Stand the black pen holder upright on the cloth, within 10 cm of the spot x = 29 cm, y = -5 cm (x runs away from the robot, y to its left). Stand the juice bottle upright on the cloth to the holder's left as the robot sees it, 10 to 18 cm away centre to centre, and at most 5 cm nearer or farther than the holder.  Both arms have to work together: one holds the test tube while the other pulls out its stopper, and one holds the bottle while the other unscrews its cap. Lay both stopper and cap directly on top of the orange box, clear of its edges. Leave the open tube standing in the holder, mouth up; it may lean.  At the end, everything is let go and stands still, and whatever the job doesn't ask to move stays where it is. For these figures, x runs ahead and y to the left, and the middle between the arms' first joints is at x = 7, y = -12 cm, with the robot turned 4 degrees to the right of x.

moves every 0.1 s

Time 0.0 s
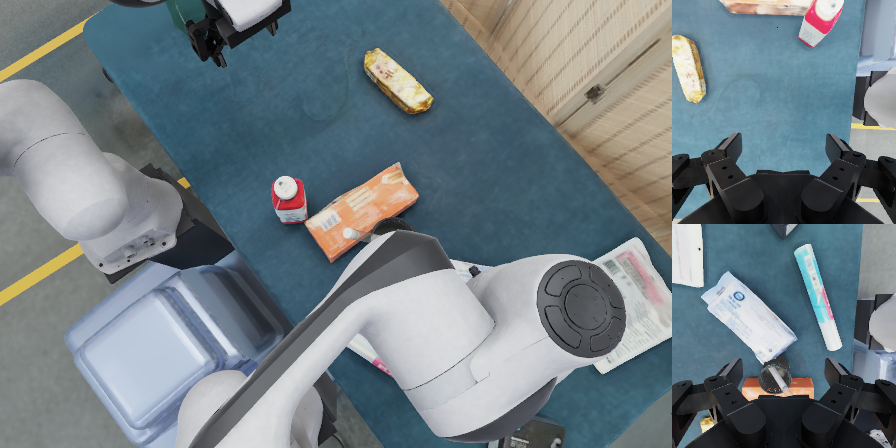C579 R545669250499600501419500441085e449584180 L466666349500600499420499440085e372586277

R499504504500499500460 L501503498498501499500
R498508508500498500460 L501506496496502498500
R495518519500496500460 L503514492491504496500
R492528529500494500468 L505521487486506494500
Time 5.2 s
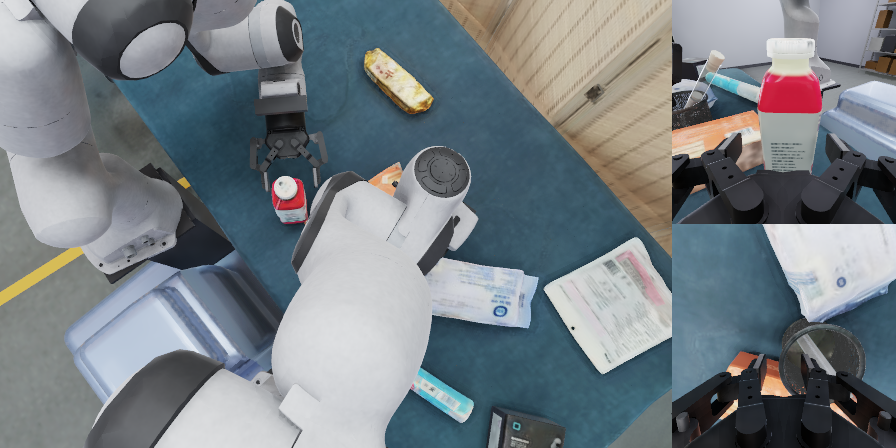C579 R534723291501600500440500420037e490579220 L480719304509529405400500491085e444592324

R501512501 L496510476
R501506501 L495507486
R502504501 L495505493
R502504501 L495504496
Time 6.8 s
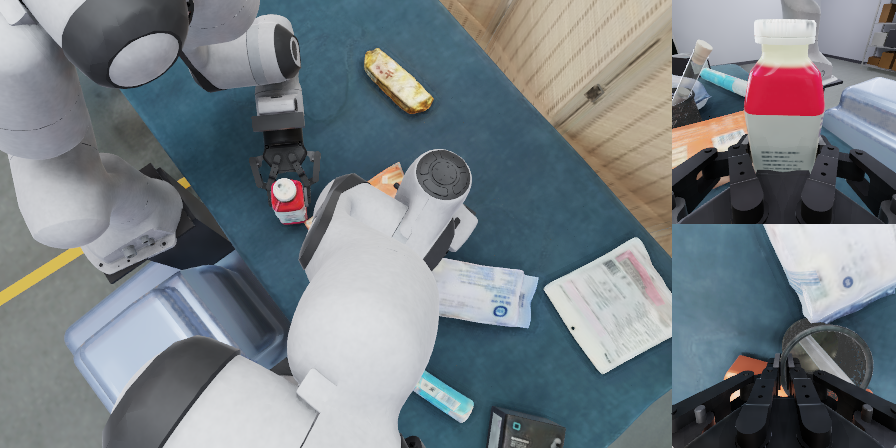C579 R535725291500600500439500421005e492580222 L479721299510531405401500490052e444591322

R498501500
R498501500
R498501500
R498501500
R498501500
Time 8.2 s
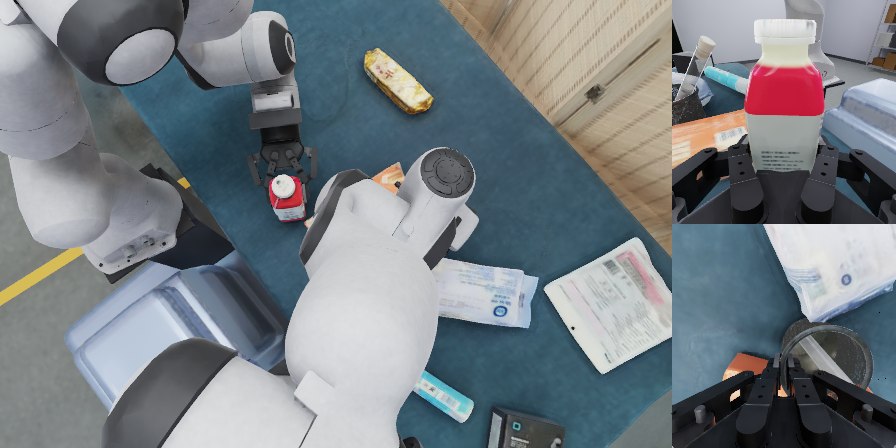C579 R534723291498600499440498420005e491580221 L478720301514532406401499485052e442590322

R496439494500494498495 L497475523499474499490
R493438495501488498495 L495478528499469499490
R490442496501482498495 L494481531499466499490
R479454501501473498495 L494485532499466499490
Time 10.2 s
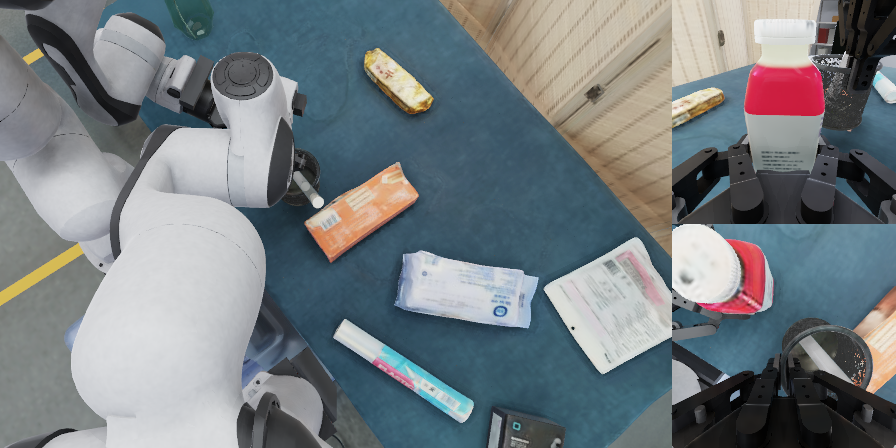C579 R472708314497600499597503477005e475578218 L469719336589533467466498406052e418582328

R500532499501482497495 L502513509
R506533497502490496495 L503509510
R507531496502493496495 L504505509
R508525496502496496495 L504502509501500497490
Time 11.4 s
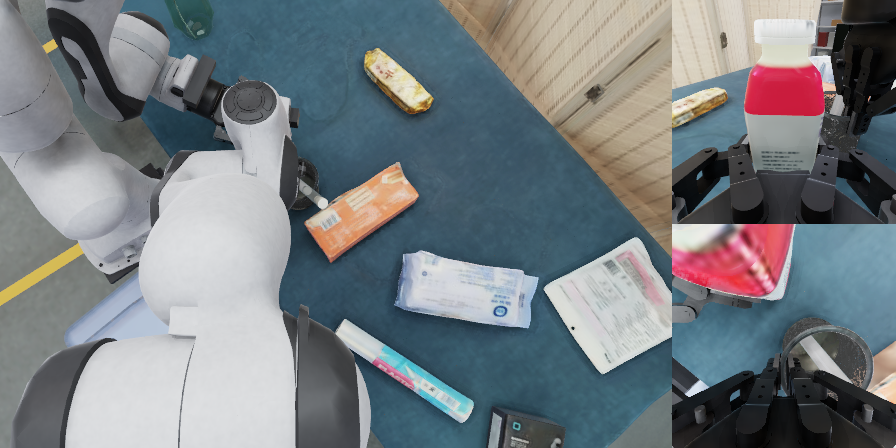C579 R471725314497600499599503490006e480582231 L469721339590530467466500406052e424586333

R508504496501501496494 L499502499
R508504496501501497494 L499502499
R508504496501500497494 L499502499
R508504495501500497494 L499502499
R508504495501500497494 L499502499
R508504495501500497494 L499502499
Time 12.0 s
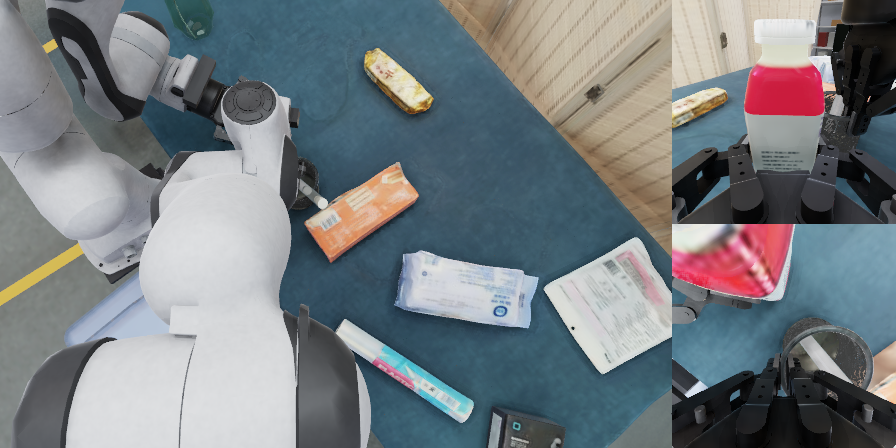C579 R471725314497600499599503490006e480582231 L469721339590530467466500406052e424586333

R507503496501500497524 L499502499
R505502497500500498524 L499502499
R504502497500500498524 L499502499
R504500499501500499514 L499502499
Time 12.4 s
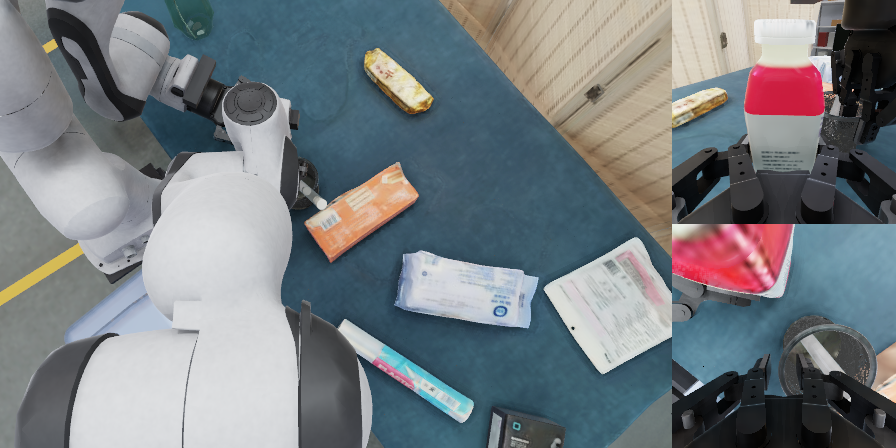C579 R470726313497600498599503489029e480582232 L469721339590530467466500406052e424586333

R504492500 L499502499
R505484501 L499502499
R505470501502501498500 L499502499
R505457500501502498500 L499502499
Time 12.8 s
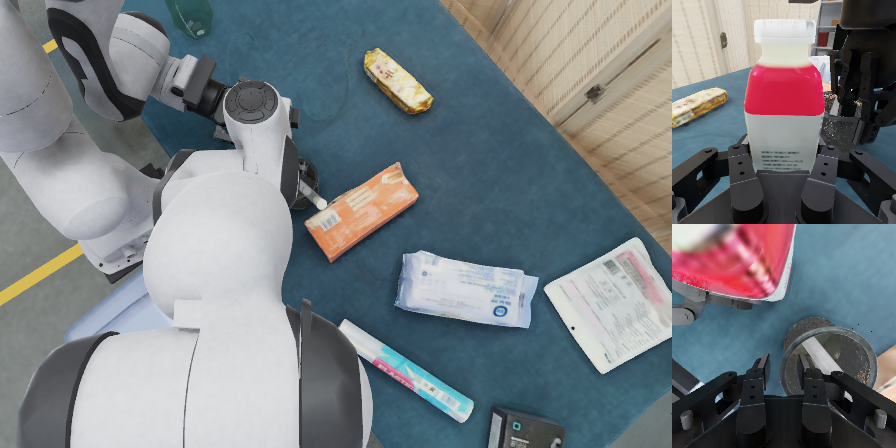C579 R470725314496600499599504489030e480582231 L469721339590530467466500406052e424586333

R505444499501509497500 L499502499
R504435499501515497500 L499502499
R504436499501527497500 L499502499
R503441499500536497500 L499502499
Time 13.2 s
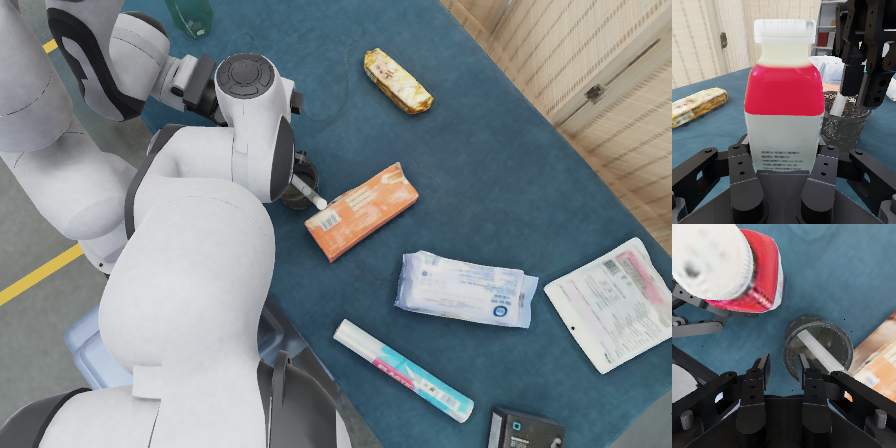C579 R470711317496600499596504472030e477579222 L469721339590530467466500406052e424586333

R503448499500543497500 L499502499
R502453500500546497500 L499502499
R502457502500548497500 L499502499
R502458503499549497500 L499502499
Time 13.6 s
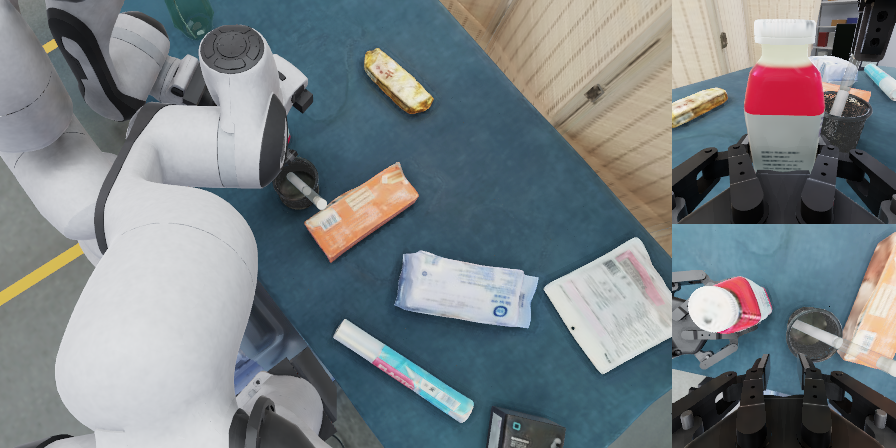C579 R470699319497600500574502433030e474578216 L469721339590530467466500406052e424586333

R502461506499549498532 L499502499
R502464508500549498532 L499502499
R502470511500549498531 L499502499
R501475513500550498519 L499502499
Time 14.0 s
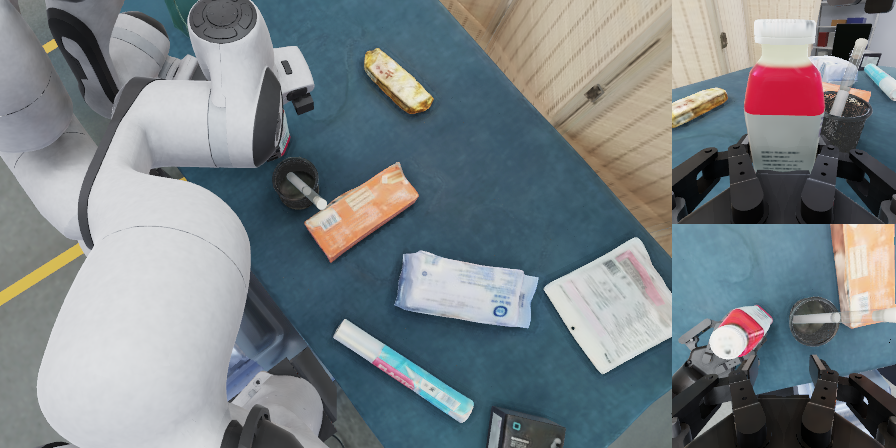C579 R469691323497600501534502406058e474577215 L469721339590530467466500406052e424586333

R501479515499550498508 L499502499
R500482518498549498500 L499502499
R501486520498549498500 L499502499
R502489522498549497500 L499502499
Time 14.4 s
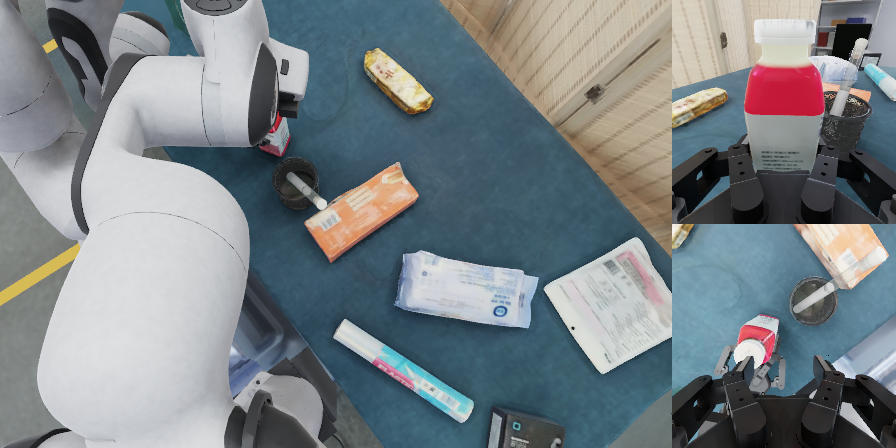C579 R467687329495600501484501401062e474578218 L469721339590530467466500406052e424586333

R504492524498548496500 L499502499
R505494524497548495500 L499502499
R505495522498544495500 L499502499
R505495521498541495500 L499502499
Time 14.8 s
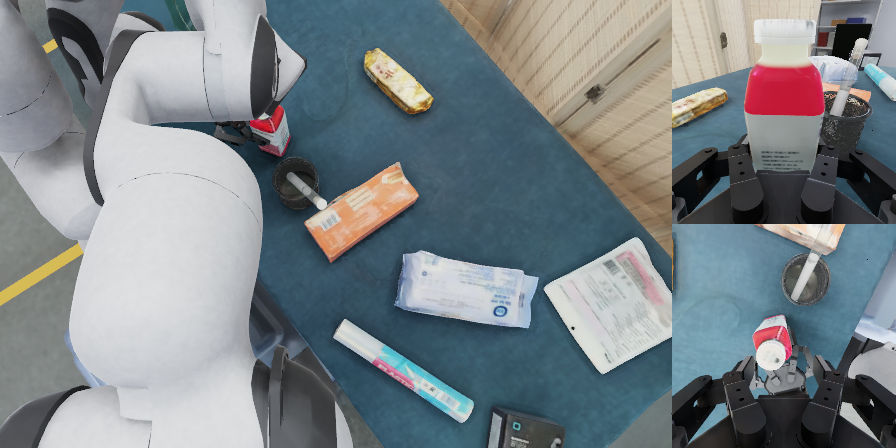C579 R467687336496600501440498420062e477580224 L470721339590530467466500406052e424586333

R505495516498531495500 L499502499
R506494511499523495500 L499502499
R506493505499514495500 L499502499
R506492501499508494500 L499502499
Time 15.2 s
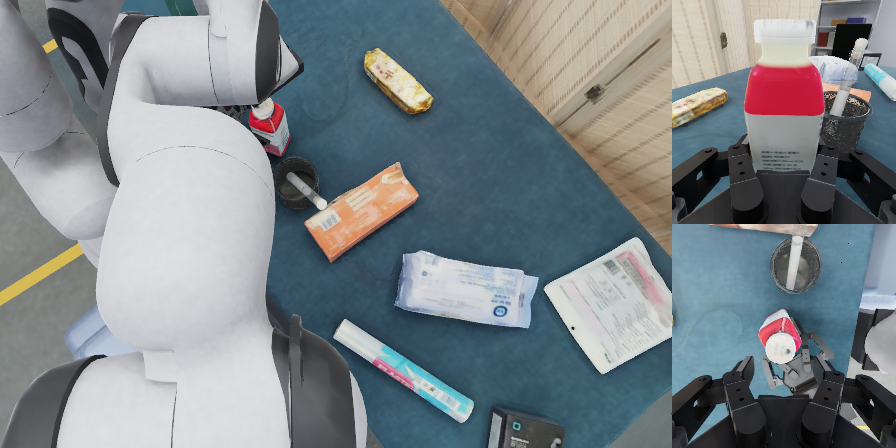C579 R466688340494600500424496435062e479581229 L470721339590530467466500406052e424586333

R507492498499504494500 L499502499
R507492497500503494500 L499502499
R507492497500502494500 L499502499
R507492497500502494500 L499502499
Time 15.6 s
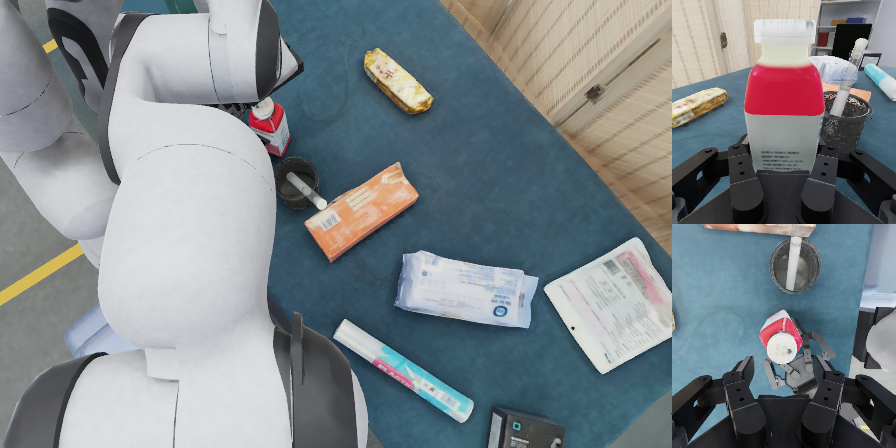C579 R467687340496600500423497437062e479581229 L470721339590530467466500406052e424586333

R505492497500501495500 L499502499
R503493497500501496500 L499502499
R501495497 L499502499
R500496497 L499502499
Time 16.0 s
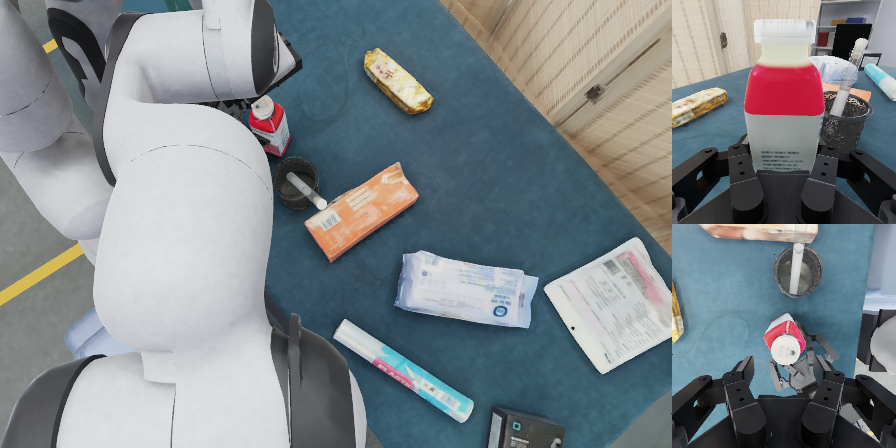C579 R468686340499600500422499438062e479581229 L470721339590530467466500406052e424586333

R500498497 L499502499
R501499497 L499502499
R502501498 L499502499
R502502498 L499502499
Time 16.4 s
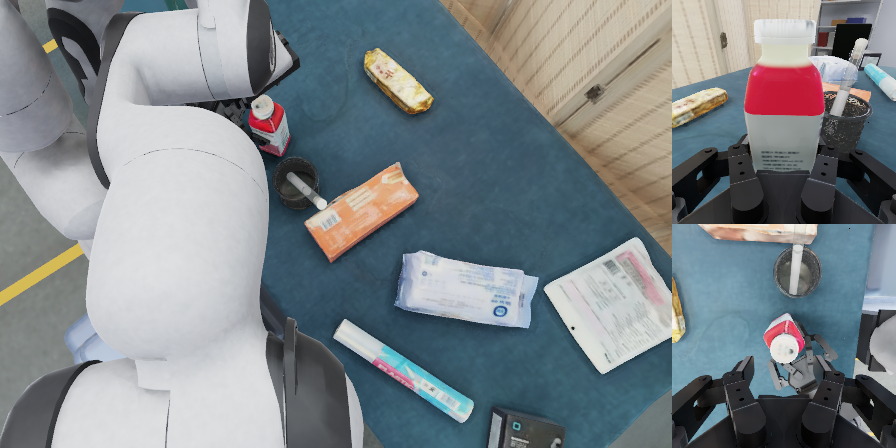C579 R468685340500600500422500438062e478581228 L470721339590530467466500406052e424586333

R502503498 L499502499
R502502498 L499502499
R501502499 L499502499
L499502499
L499502499
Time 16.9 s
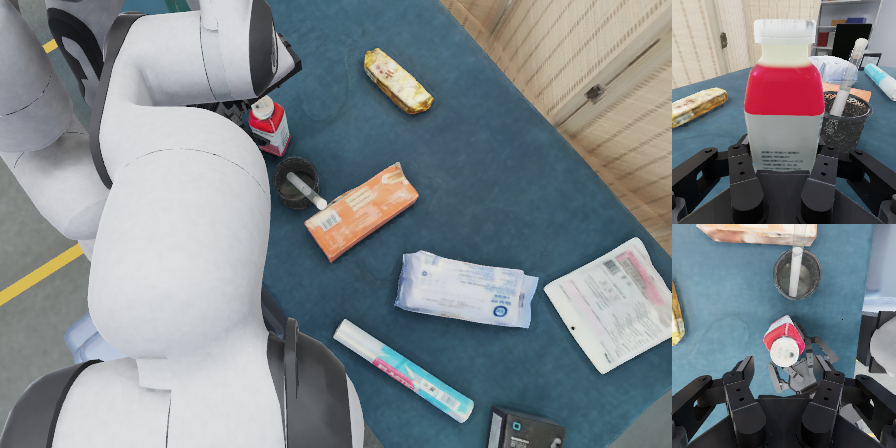C579 R468686339500600499422500438062e479581228 L470721339590530467466500406052e424586333

L499502499
L499502499
L499502499
L499502499
L499502499
L499502499
R499504500 L499502499
R499507500 L499502499
R499514500 L499502499
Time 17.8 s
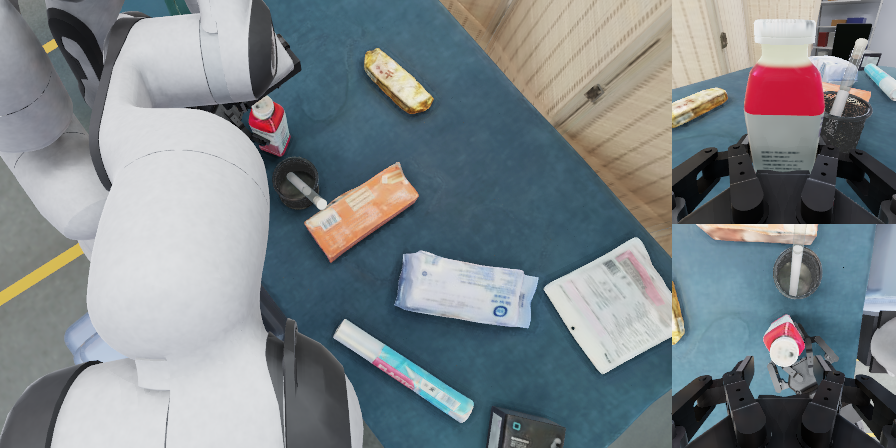C579 R468686339500600500422500438062e478581228 L470721339590530467466500406052e424586333

R498520500 L499502499
R499524501 L499502499
R498527503 L499502499
R498524504 L499502499
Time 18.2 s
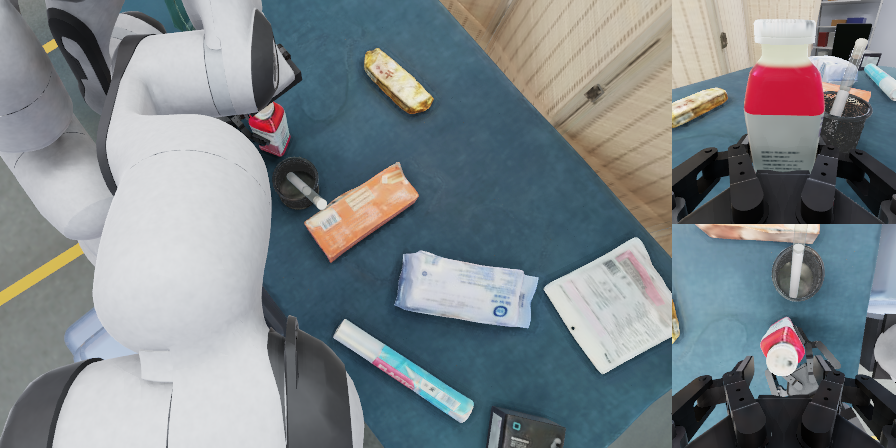C579 R468691338501600500422501437062e479581229 L470721339590530467466500406052e424586333

R498521505 L499502499
R498514506 L499502499
R498509506 L499502499
R498506506 L499502499
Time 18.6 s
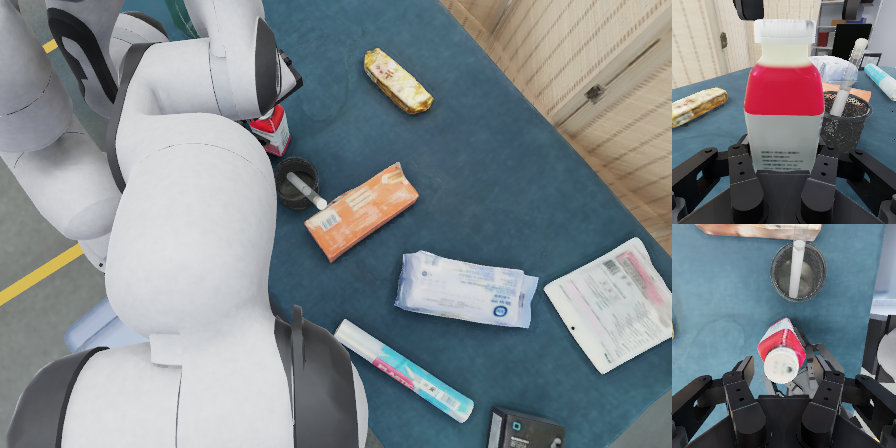C579 R468695338500600500423500437062e479582230 L470721339590530467466500406052e424586333

R498505506 L499502499
R498505506 L499502499
R498505506 L499502499
R499504506500500501460 L499502499
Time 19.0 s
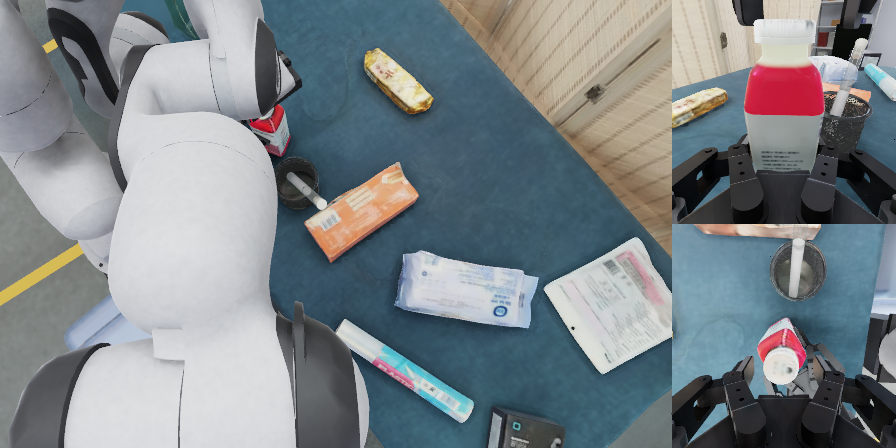C579 R468696338500600500422500437062e480582231 L470721339590530467466500406052e424586333

R499501505500500501460 L499502499
R500499504500500501460 L499502499
R500498503500500500460 L499502499
R499499500500500500464 L498502499
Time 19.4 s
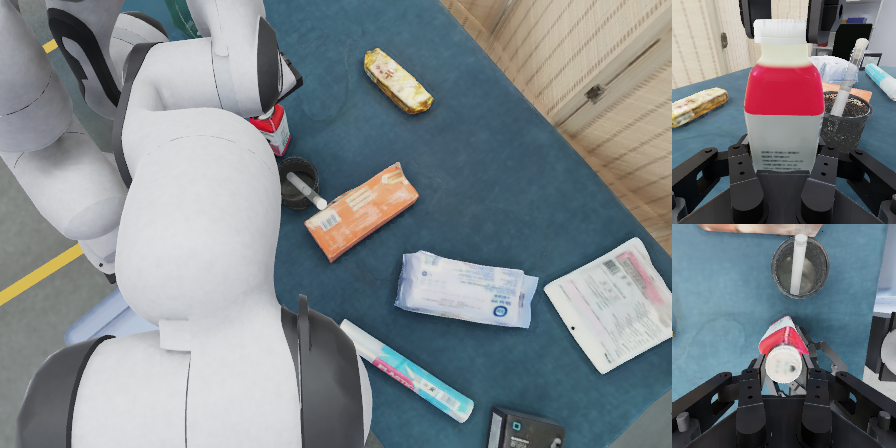C579 R468696339500600500422500437036e480582232 L470721339590530467466500406052e424586333

R499499500500500500464 L498502499
R499499500500500500464 L498502499
R499499500 L498502499
R499499500 L498502499
R499499500 L498502499
R499499500 L498502499
R499499500500493500490 L498502499
R499498500500486500490 L498502499
R499498500500467500490 L498502499
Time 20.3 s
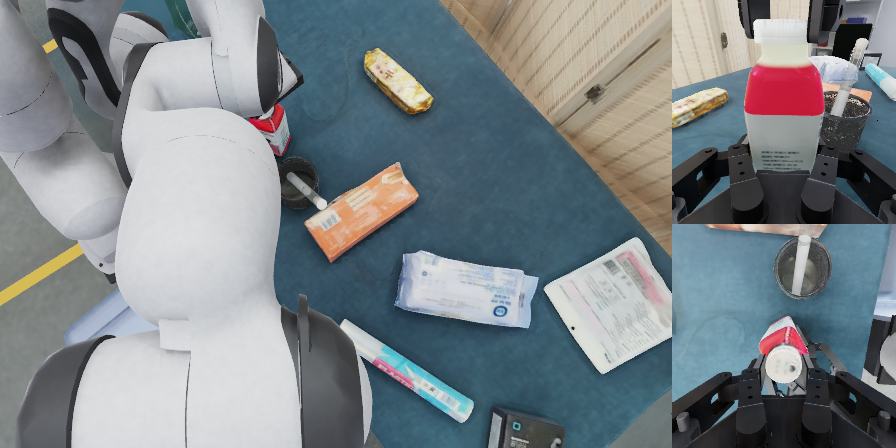C579 R468696340500600500427500432036e480582232 L470721339590530467466500406052e424586333

R499498500500452500490 L498502499
R499498500500440500490 L498502499
R499498500500434500490 L498502499
R498498500500431500490 L498502499
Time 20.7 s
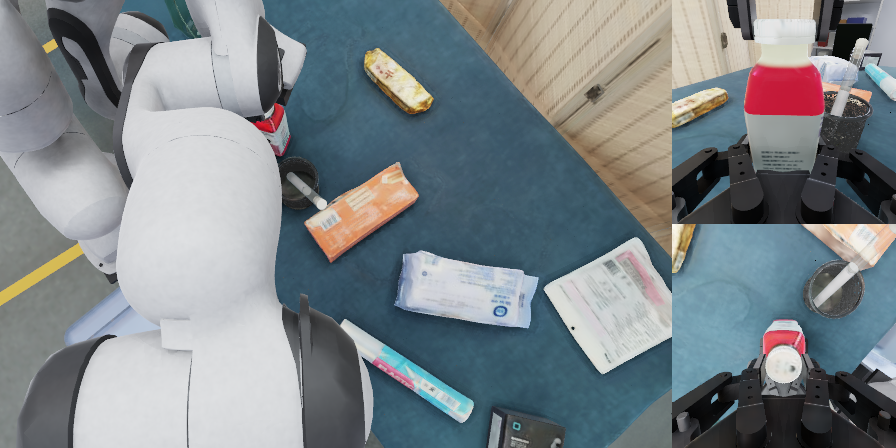C579 R468696340501600500476501403036e480582232 L470721339590530467466500406052e424586333

R498498500500430501490 L498502499
R498498500500430500490 L498502499
R498498499500430500490 L498502499
R498498499500430500490 L498502499
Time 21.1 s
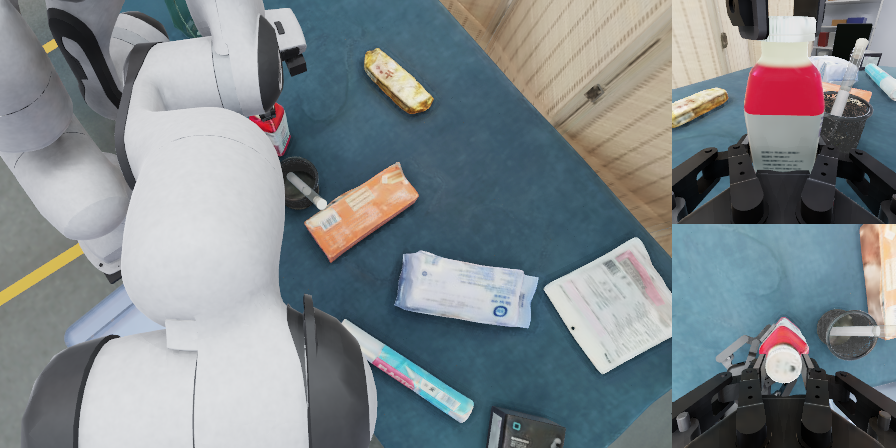C579 R468696340501600501546500411036e481582232 L470721339590530467466500406052e424586333

R498499499499430500490 L498502499
R498498498499432500490 L498502499
R499497498499435500490 L498502499
R499492498499449500490 L498502499
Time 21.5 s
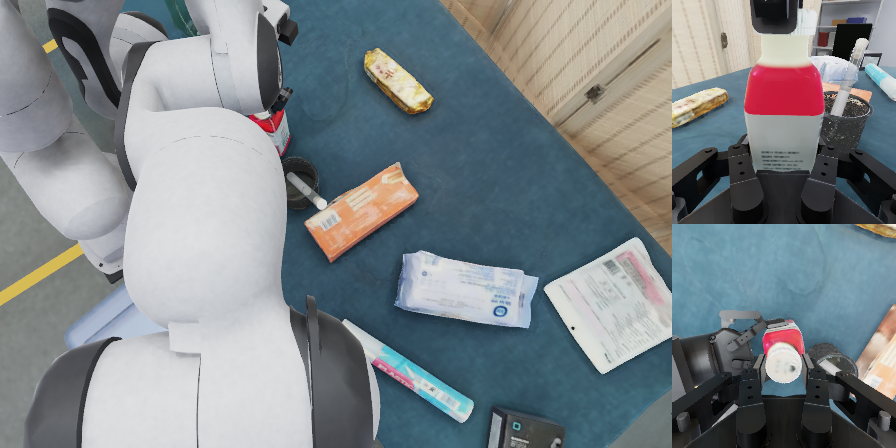C579 R468695340501600501591500459036e481582232 L470721339590530467466500406052e424586333

R499486498499463501490 L498502499
R499484498499478501490 L498502499
R499483497500487501490 L498502499
R501488494499493501490 L498502499
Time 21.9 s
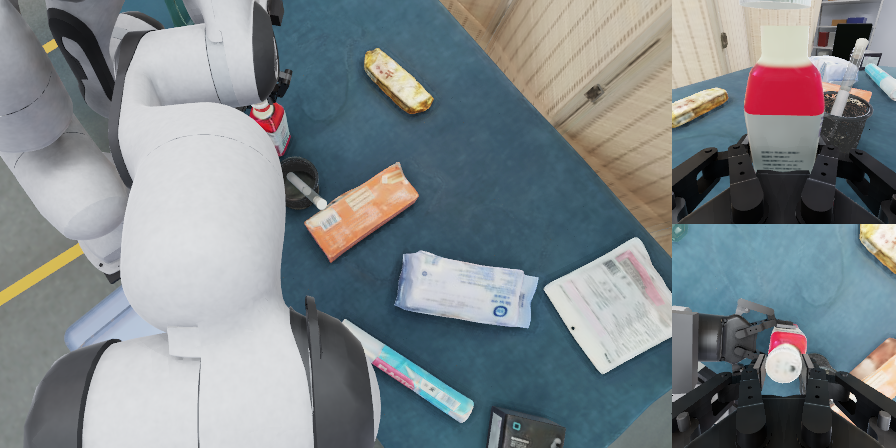C579 R466691342500600502598500481036e482582232 L470721339590530467466500406052e424586333

R503493491499496500490 L498502499
R504496489498498501490 L498502499
R504497489 L498502499
R504497489 L498502499
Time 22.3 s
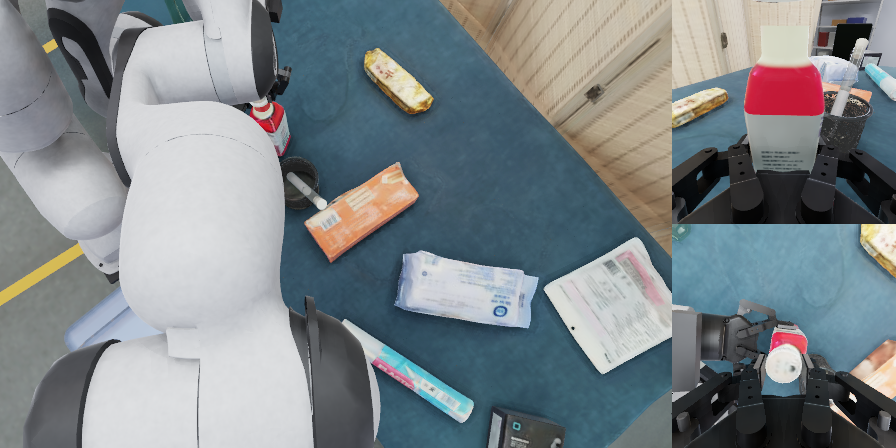C579 R467691342500600501598500482036e481582232 L470721339590530467466500406052e424586333

R504497489 L498502499
R503497490 L498502499
R501497492 L498502499
R500499493 L498502499
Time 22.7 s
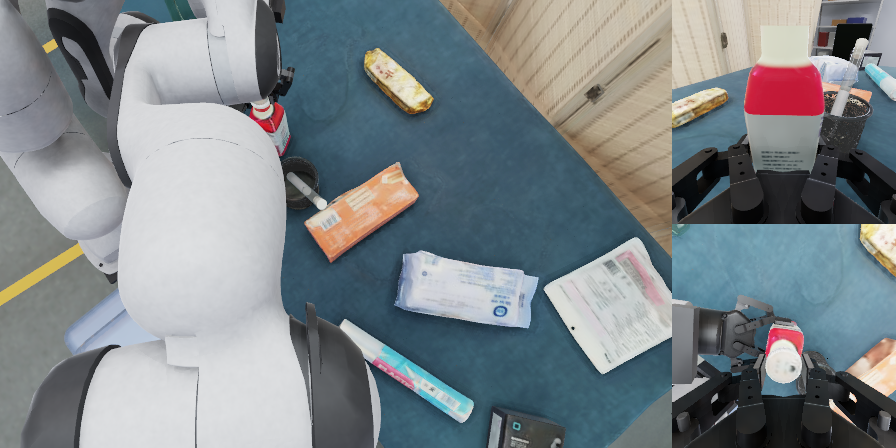C579 R468689341499600500599501484036e481582230 L470721339590530467466500406052e424586333

R499501495 L498502499
R499502496 L498502499
R500502498 L498502499
L498502499
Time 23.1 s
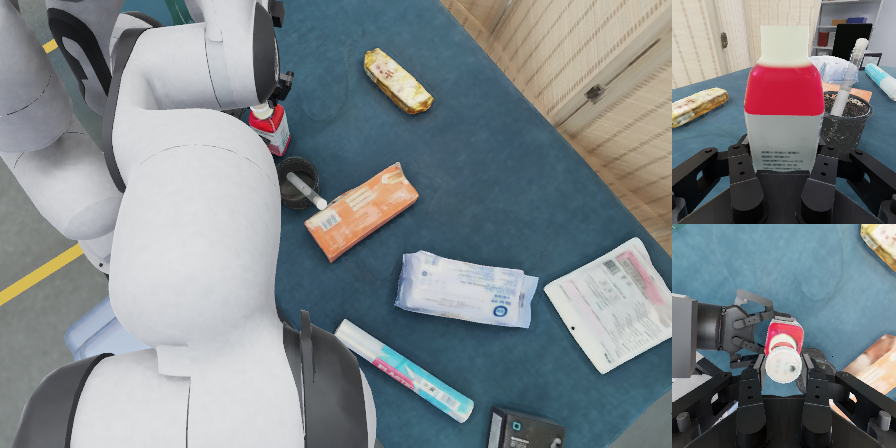C579 R467690339500600499599500484036e481581229 L470721339590530467466500406052e424586333

R500501502 L498502499
R500500503 L498502499
R500500503 L498502499
R500500503 L498502499
R500500503 L498502499
R500501502 L498502499
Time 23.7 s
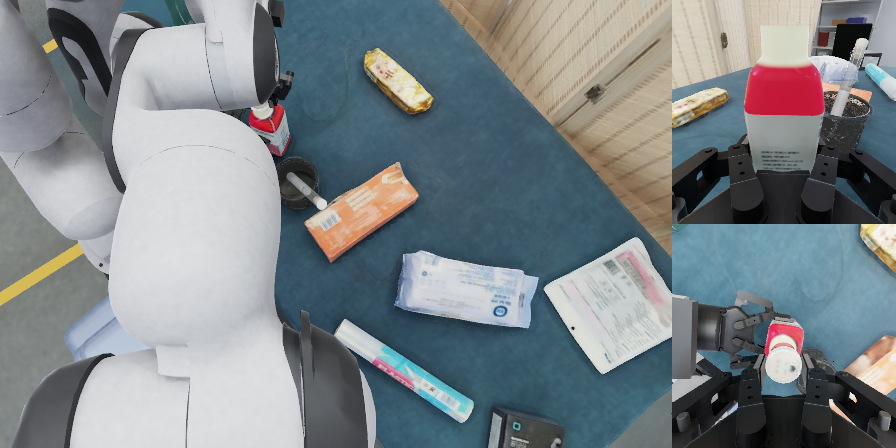C579 R467690339500600500599500484036e481581229 L470721339590530467466500406052e424586333

L498502499
L498502499
R509500496500501500490 L498502499
R517499492500503500490 L498502499
R538498480500508500490 L498502499
R556497470500511499490 L498502499
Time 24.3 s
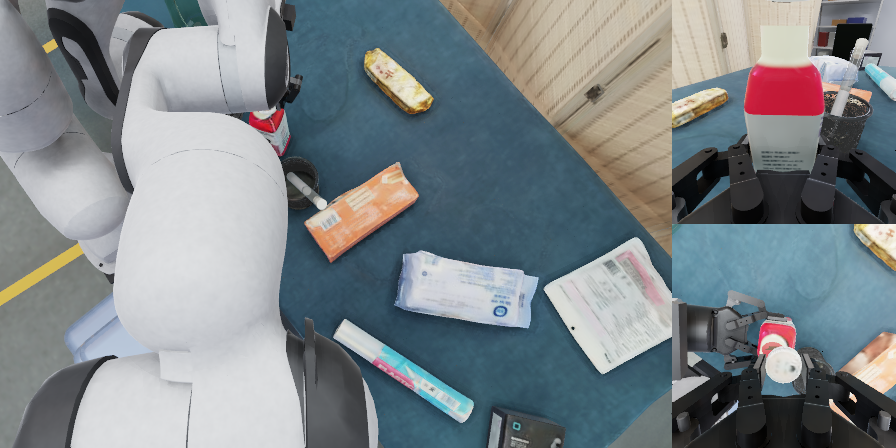C579 R473690338498600500598502479036e481581228 L470721339590530467466500406052e424586333

R570504461500514498490 L498502499
R575512456501515498490 L498502499
R573525454501516498490 L498502499
R570535454500516498490 L498502499
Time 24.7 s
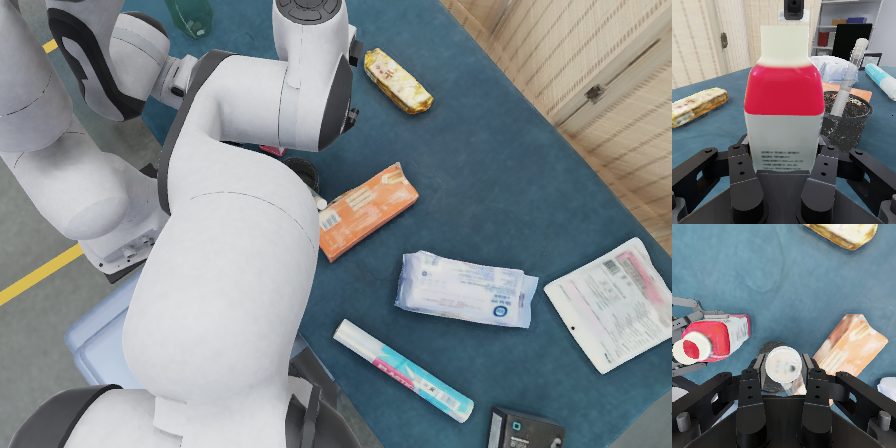C579 R496694326499600500593501464036e480579221 L470721339590530467466500406052e424586333

R566541456500516499490 L498502499
R564543459500515499490 L498502499
R560545464500513499490 L498502499
R555547468500511500490 L498502499
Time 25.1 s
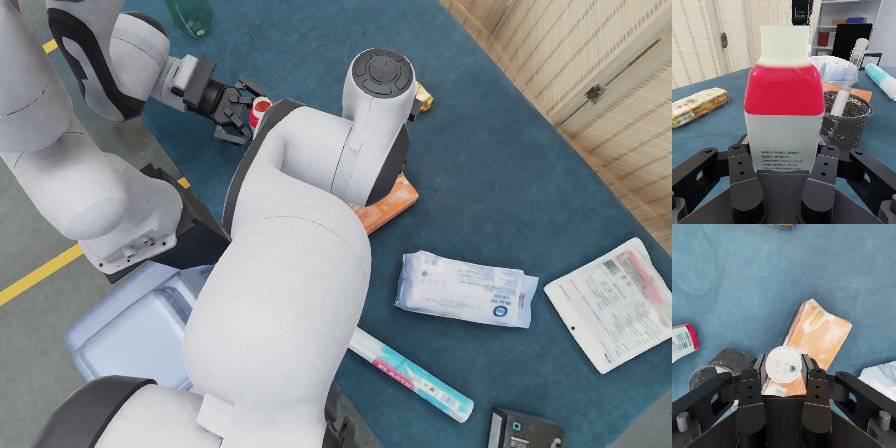C579 R516706314500600501586501449036e484579220 L470721339590530467466500406052e424586333

R542550478499507500490 L498502499500500501533
R532552485499504499490 L498502499500500501533
R518548494 L498501499500500501533
R508543500 L499500499500500501527
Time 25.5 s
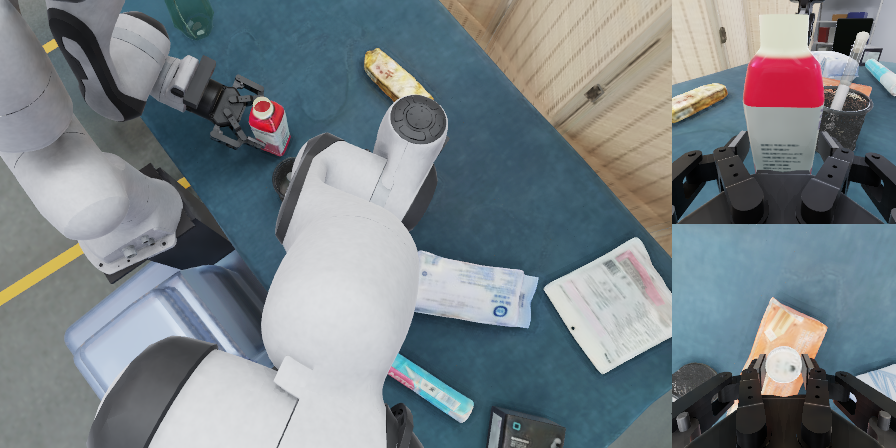C579 R526719307499600502583502444036e491581224 L469723339589532467466500406077e424586333

R502531503 L501496498499500499514
R500521505 L502495498
R501512505 L502490498499501498500
R502507505 L501485498499502498500
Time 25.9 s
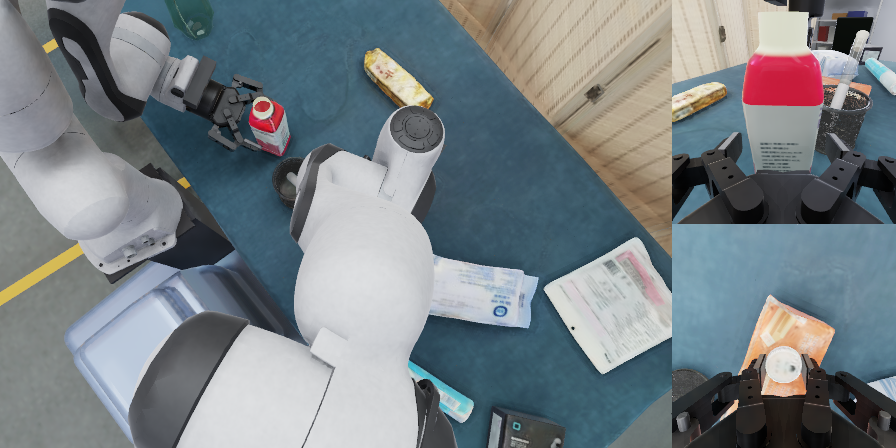C579 R525725307499600502583502444036e495583228 L469723339589533467465500406085e423585333

R502505505 L499472499499505498500
R502505505 L497459500499507497500
R502505504498500499522 L497444503499509498500
R502504504498500499522 L498434505501510499500
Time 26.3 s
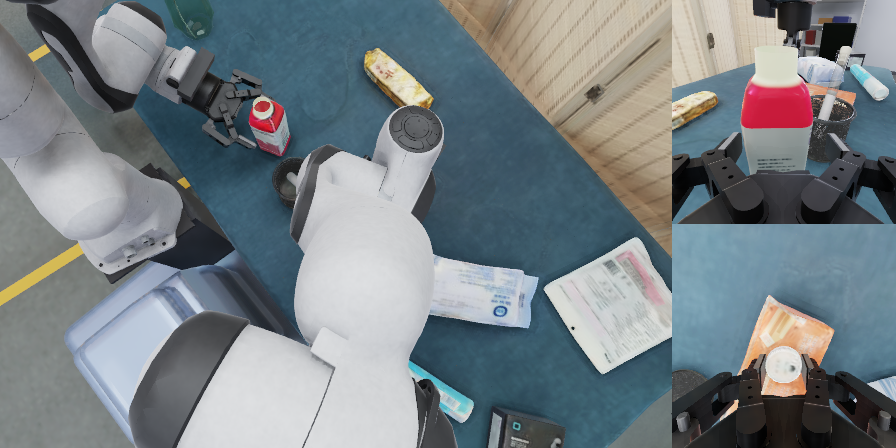C579 R526725307499600502583501444039e496583228 L467716338585532459457498410085e415582327

R502504505498500499522 L504428503504511503500
R501504505499500499516 L508426500506510505500
R500497504 L514429494509510508500
R499491502 L516434488511510510500
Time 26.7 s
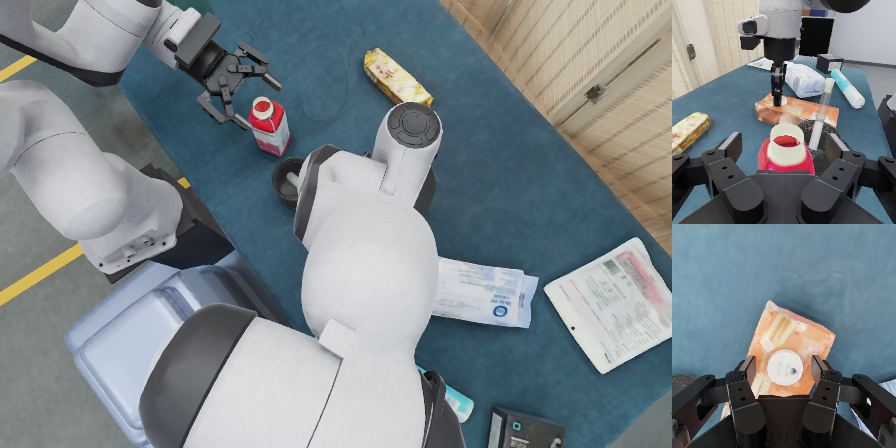C579 R526726309500600501583500444058e496583229 L471698339577539449445498416085e392577308

R497475498500501502500 L516452480512511511460
R493461494501501504500 L514468474512511512460
R483444486505503510490 L511493466511512513460
R474431479509504514490 L510512461511514514472
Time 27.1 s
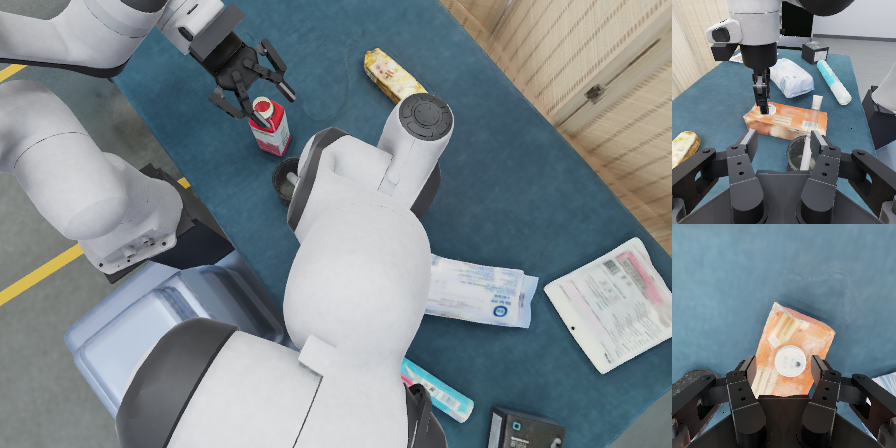C579 R524718310493600503581507441053e492581225 L478688331565552445435500424050e379580293

R464426469513506519490 L511525456510515514487
R458428458516508522500 L512530454510516514500
R453441452518509524500 L512529458509514512500
R453454450519510525500 L513527464507512511500
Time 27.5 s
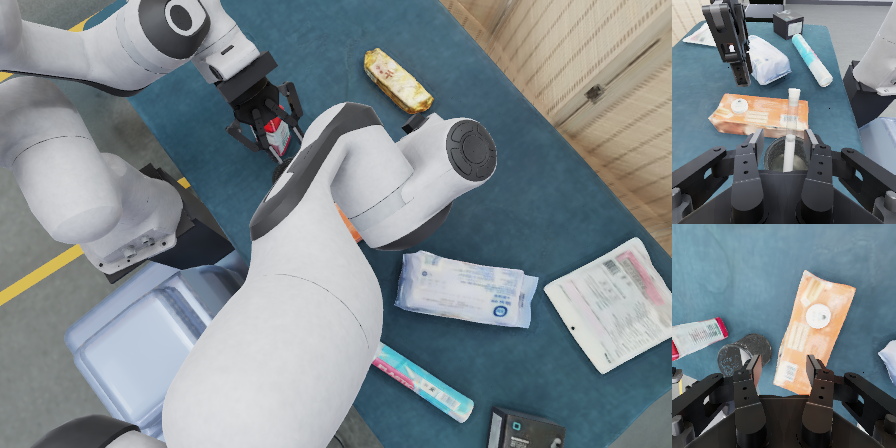C579 R513699303470594518569534437048e476577209 L481695316549564441423499436042e380579293

R454472455518510523500 L511522475505509509500e526493508
R455484461518509522500 L509518484504506507500
R463493471515507517500 L507511495502502505500
R470497479512505512500 L507505503501500503500
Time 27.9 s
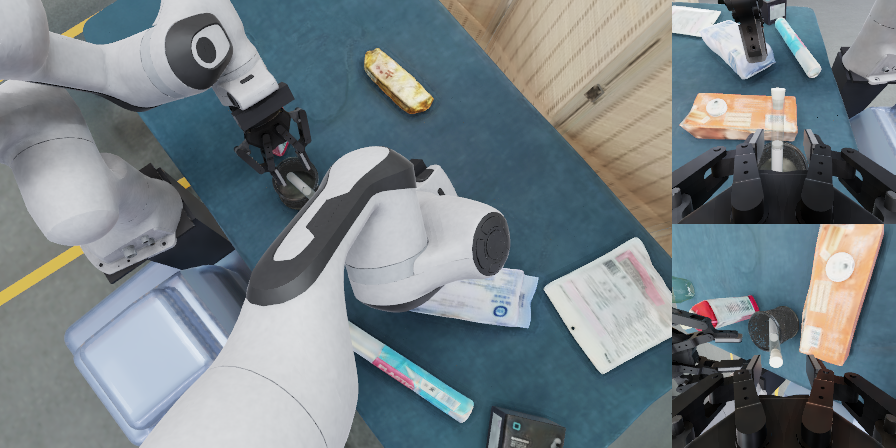C579 R503694293453582533553556436048e468577198 L482701309540569440419496442042e385578294

R480497488509503507500 L506501506
R485495494507501503500 L506500507
R489494497507500502500 L506500507
R491493498506500501500 L506500507
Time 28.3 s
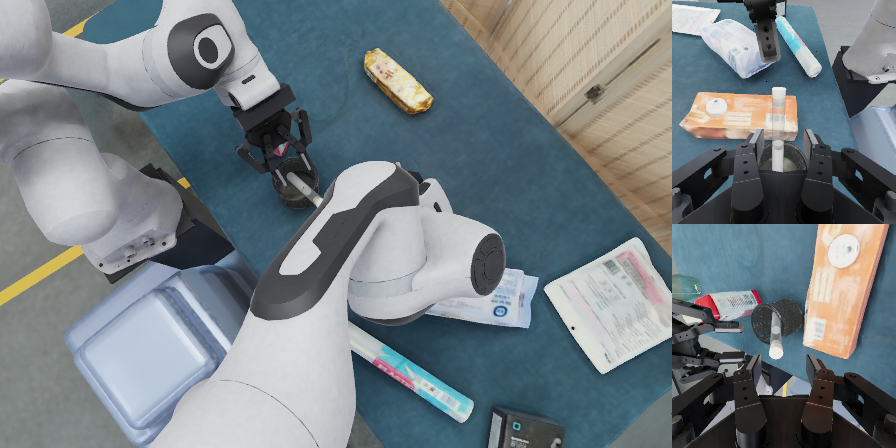C579 R501695291450580535550559437048e467577196 L483701309540570440419496442042e386578295

R491493498506500501500 L505500506
R492494498506500501500 L504500504
R493494497505500500500 L502501502
R495496497504500500500
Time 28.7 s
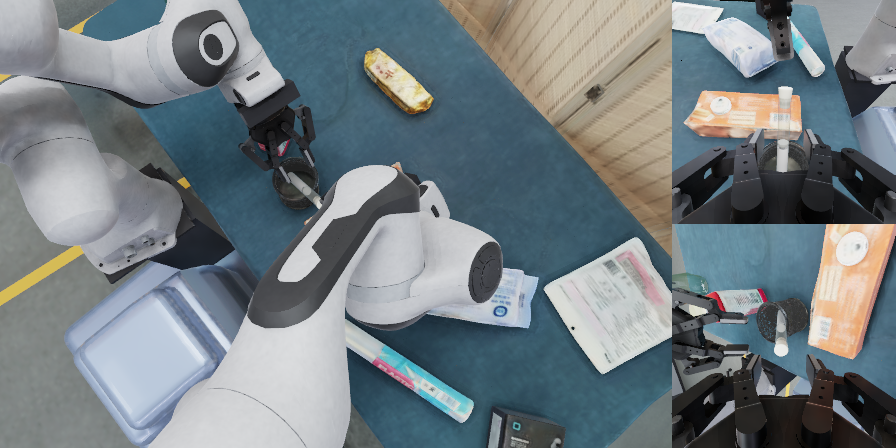C579 R499694291450578538550562439048e465577194 L484701310539570440419495441042e387578296

R497497497
R499499499
hold
R501501501
